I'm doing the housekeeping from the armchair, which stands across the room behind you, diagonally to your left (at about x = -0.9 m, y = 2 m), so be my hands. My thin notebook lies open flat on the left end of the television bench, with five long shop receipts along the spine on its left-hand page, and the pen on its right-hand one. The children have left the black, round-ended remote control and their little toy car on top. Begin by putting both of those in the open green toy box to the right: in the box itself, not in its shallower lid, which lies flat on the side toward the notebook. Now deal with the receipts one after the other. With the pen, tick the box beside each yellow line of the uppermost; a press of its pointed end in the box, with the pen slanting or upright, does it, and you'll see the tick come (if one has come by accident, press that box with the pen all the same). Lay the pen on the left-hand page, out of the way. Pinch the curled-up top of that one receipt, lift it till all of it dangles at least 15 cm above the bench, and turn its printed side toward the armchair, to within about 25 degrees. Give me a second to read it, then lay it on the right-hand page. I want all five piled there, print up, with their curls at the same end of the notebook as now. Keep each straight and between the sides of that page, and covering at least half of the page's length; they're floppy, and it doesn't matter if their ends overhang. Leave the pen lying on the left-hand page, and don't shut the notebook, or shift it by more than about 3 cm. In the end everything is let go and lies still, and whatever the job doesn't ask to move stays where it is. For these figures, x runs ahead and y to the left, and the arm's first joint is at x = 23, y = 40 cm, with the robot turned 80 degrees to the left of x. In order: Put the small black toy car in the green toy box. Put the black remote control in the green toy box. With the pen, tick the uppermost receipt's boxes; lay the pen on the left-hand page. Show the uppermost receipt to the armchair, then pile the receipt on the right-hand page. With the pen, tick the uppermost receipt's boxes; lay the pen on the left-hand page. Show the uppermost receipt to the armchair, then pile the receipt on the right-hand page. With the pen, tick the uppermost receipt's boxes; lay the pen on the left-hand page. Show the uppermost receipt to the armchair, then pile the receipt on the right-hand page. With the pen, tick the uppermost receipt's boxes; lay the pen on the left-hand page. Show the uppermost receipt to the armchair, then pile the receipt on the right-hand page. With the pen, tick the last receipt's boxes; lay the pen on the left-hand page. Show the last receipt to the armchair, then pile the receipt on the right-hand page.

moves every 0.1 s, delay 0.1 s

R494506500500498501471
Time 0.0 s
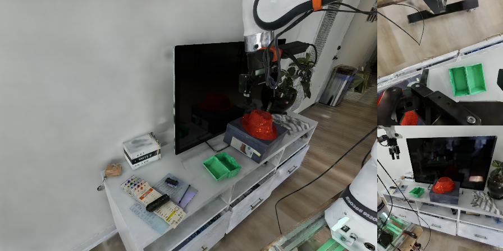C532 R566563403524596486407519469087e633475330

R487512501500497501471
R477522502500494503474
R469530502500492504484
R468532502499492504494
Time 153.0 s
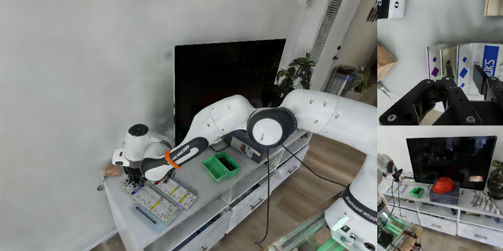C532 R441676403481597513578523442033e561567371

R500503498
R500501498
R501500497
R501500497
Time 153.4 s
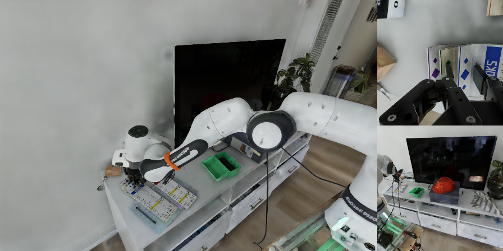C532 R441677403481597514578523442033e561570370

R501500497
R500501497
hold
hold
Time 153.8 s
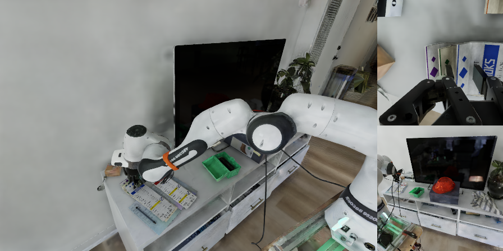C532 R441676402483598513578521441033e560571369

hold
hold
hold
hold
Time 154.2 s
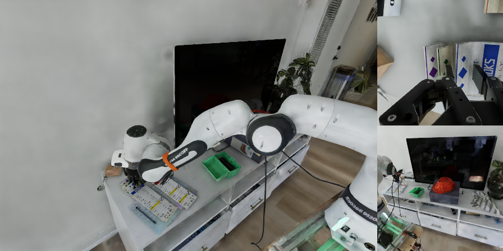C532 R441677402483598513578521441033e560571369

hold
R501499500500500500468
R501499500500500500468
R501499500500500499472
R501499500500500500481
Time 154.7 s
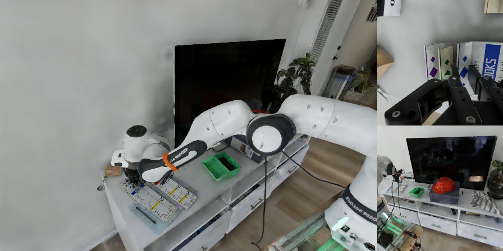C532 R441677402483598513578521441011e560571369

R501500500500500499489
R502501500
R502501500
hold
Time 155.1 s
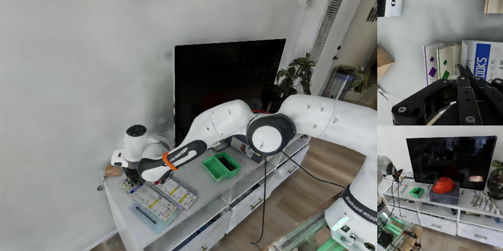C532 R441676402483598513578521441002e560571369

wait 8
R503486497
R507472495499500498498
R513450490497500497498
R520433487496501495498
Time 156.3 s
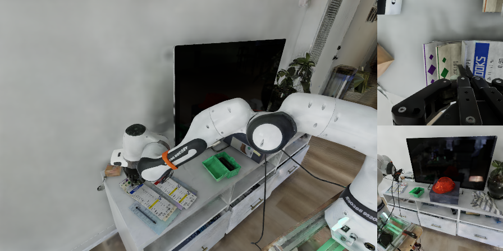C532 R441674401484598512579520442002e560567370

R531423481495501493498
R542421475494501492498
R539443478496501493498
R546447474496501493498
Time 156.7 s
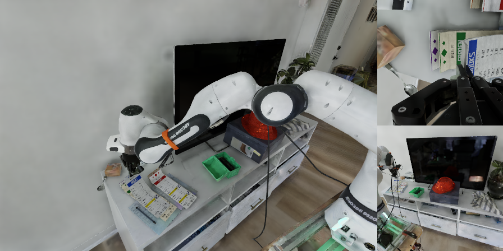C532 R443654398487599509579515441002e561548373

R549448471496501493498
R552441468495502493498
R554432468495503492498
R545447477497503494498
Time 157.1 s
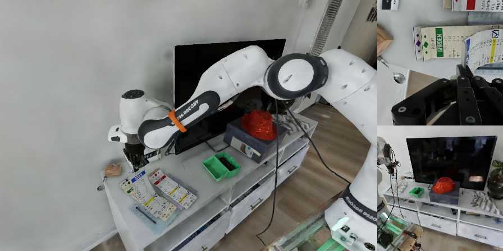C532 R451640391493600504580508441002e566530375

R544444481498506495498
R543443482499509496498
R543435484498514496498
R542426487499518496498
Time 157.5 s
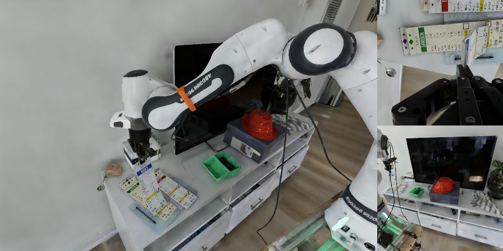C532 R460623386498600500577502436003e573515374

R539423493500523497498
R536424498501526498498
R533429501502528499498
R531433502502529499498
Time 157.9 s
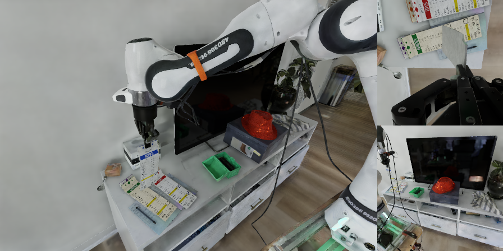C532 R468598385500600498559499419003e583501370

R529438502502528499498
R527441503502528499498
R522461502502536499498
R516479502502545499498
